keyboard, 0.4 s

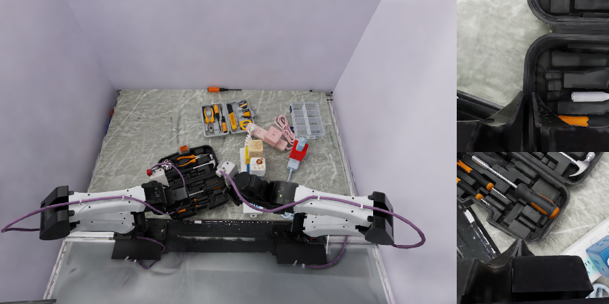R -9 811 304, -68 59 44, 54 0 84, 0. L -244 925 298, -19 84 51, 93 0 36, 9. Camera 976, 0 87 50, 100 0 0

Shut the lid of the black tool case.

L> a1 r18 w7 k15 l5 x9
